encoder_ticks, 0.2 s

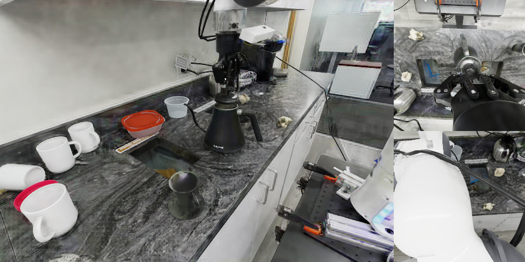R joints 10 -13 -2 -134 -2 120 6, 464 62 207, 0 -2 -100, -4 100 -2, 37. Camera 143 576 401, 58 -65 -50, -76 -65 -4
2160,1895,2028,528,2030,3417,2117,37

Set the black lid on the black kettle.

2160,1917,2030,553,2042,3414,2124,0
